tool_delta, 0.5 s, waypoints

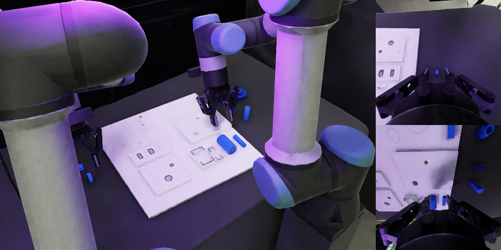R 101 769 925, 18 92 -35, 86 3 51, 44. L -272 778 741, 25 88 -40, -85 0 -53, 43. Camera 835, 0 65 76, 100 0 0

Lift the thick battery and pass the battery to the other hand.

R462474515497490501499 L500500500500501501501
